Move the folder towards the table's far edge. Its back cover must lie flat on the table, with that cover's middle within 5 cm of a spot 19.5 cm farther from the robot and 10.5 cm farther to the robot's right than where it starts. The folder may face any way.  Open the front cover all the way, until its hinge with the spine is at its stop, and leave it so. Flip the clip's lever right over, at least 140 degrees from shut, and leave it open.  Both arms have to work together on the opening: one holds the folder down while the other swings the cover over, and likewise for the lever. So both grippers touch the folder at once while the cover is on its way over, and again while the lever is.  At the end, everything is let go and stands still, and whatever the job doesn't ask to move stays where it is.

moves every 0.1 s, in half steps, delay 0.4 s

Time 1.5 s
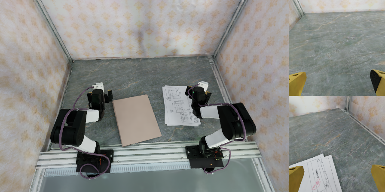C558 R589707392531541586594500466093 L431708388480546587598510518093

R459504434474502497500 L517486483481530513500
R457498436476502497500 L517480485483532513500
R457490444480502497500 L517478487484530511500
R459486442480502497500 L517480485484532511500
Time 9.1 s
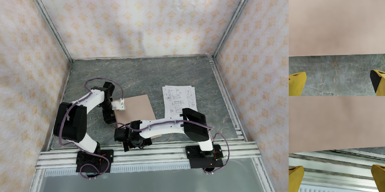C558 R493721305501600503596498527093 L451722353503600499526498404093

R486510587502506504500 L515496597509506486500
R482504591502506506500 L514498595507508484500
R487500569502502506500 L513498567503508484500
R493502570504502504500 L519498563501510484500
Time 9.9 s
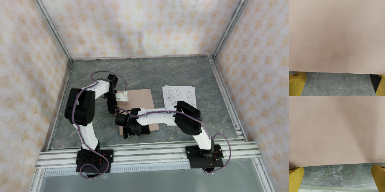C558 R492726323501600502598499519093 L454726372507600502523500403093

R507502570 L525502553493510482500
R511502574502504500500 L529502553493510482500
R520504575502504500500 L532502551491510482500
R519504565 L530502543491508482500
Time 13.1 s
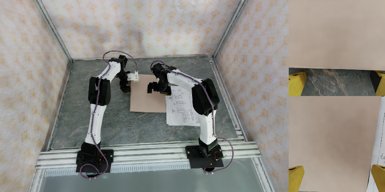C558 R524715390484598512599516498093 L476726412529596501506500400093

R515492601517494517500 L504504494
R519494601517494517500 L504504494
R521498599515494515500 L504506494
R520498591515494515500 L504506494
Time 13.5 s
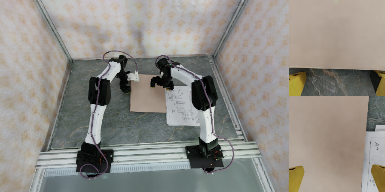C558 R528717402480597514598521497093 L476726411529596501506500400093

R522508583513494513500 L502506496
R521514569511494512500 L502506496
R517516563509494512500 L502504496
R512522545506494510500 L502506494
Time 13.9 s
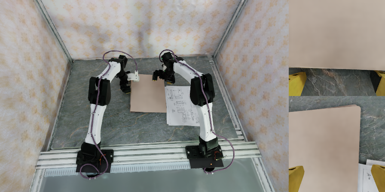C558 R532717417474594520596527497093 L476726411530595501506500400093

R507524532506494508500 L502506496
R503522524506494506500 L502506496
R501512524508494506500 L502506496
R501512526510494506500 L502506496
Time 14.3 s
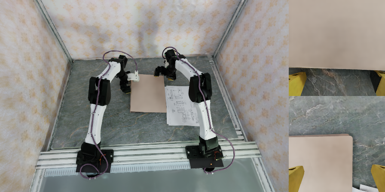C558 R534720427470593522595531497093 L476726411530595501506499400093

R501512528510494506500 L502506496
R501518528510494506500 L502506496
R501524530510496506500 L502506496
R501530528510496506500 L502506496
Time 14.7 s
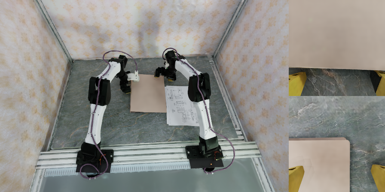C558 R535723427470593520595531497093 L476726411530595501506499400093

R501530528510496506500 L500506496
R503532524508496506500 L500506496
R505532520506496504500 L500504498
R505532518506496504500
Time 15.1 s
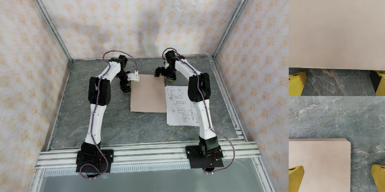C558 R535723428470593521595532498093 L476726411530595501506499400093

R505532518504496504500
R505532516504496504500
R505532516504496504500
R505532516504496504500
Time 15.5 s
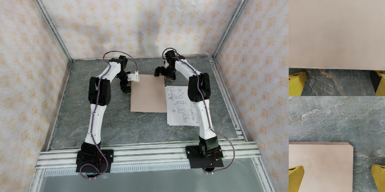C558 R534723429469592523595532498093 L476726411530595500506498400093

R505532516504496504500
R499530512506498504500
R490530506508502504500
R476528503510504504500
R468526498510508502500
R456526496506506502500
R450526492
R450526492
R458524500
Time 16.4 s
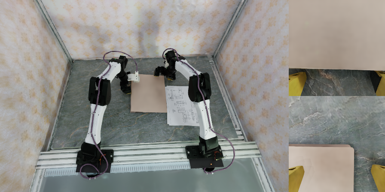C558 R534723430469591526594533498093 L476727411530595500506498400093

R458524504
R448522502
R444506499500496506500
R442490493498496508500
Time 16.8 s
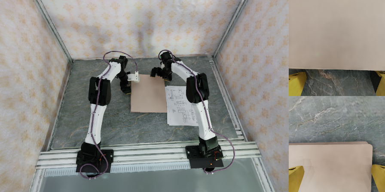C558 R528723429470591528595532497093 L476727411530595500506498400093

R443468491499494512500 L502498504
R441446489501492518500 L502498504
R441430489503492524500 L502498504
R439422489503490530500 L502498504
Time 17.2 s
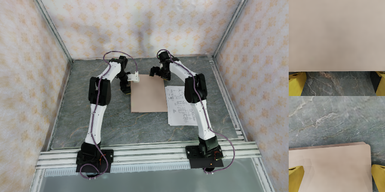C558 R526723430473592530595530494093 L476727410529596500506498400093

R439410489504490534500 L502498502
R438394491506490538500 L502498502
R438402491506488538500 L502498502
R438410491506488536500
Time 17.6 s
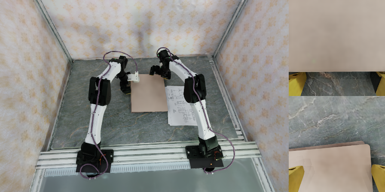C558 R526721430475592529596528492093 L476727410529596500506498400093

R438416491508488534500
R438418491507488532500
R438422491509488532500
R438422491509488532500
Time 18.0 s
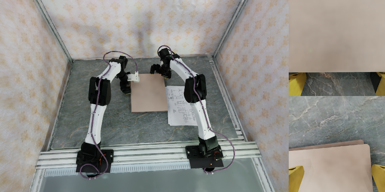C558 R527718430473592528595531491093 L476727410529596500506498400093

R438422491509488532500
R438424491509488532500
R436416491508488540500
R435408489508486546500
R433394487507486560500
R429386485509484568500
R427382485510484576500
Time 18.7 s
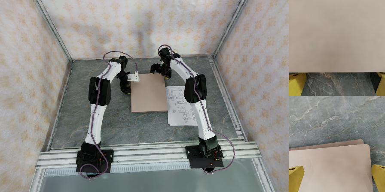C558 R527717430472592528594532490093 L476727410529596500506498400093

R425380485510484578500
R423380486510482580500
R419378486512482580500
R417372486516480581500
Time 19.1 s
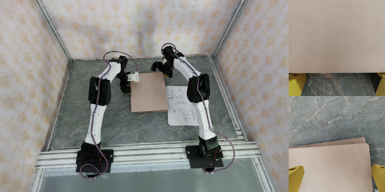C558 R527712430461588527590543489093 L476727410529596500506498400093

R436368493522484577500
R458364502525490571500 L491484486508498496500
R474360509527494567500 L479470471516494493500
R485376515527494553500 L466454454524490491500
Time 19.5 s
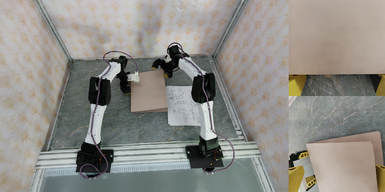C558 R523706428439576525575565486093 L476727410529596500506498400093

R495394516528496537500 L454436456532486493500
R499412514527496525500 L455424472540484490500
R502424508525496517500 L461412484547482488500
R504428508525496515500 L473408487553480487500
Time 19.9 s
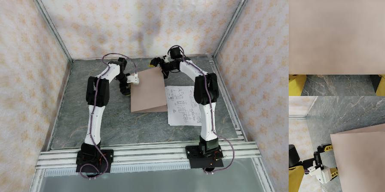C558 R515697425419554523552584486093 L475727403532595502506500400093

R504430506525496513500 L483410485551482488500
R506430508525496513500 L495418478551482488500
R506432508525496513500 L505424476549480488500
R506432506525496513500 L512430465549480488500
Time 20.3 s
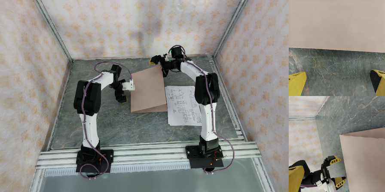C558 R515695426417550524548587487093 L470723391534593511511508401093

R506432508525498513500 L512436489542484492500
R506432508525498511500 L508436494544480494500
R506434506525498511500 L504436490546476494500
R508432506525498511500 L504438464546476494500
